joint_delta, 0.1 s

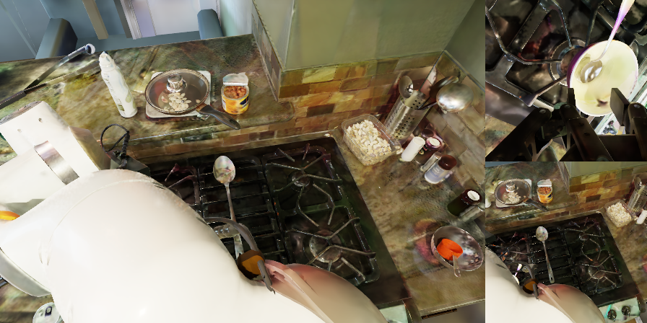R joints 4 9 29 -109 -8 98 -93, 436 246 184, -26 -23 -94, -74 -58 35, 40. Camera 155 50 814, 58 -10 -81, -18 -98 0

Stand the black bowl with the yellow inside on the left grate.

R501498502538516464492501
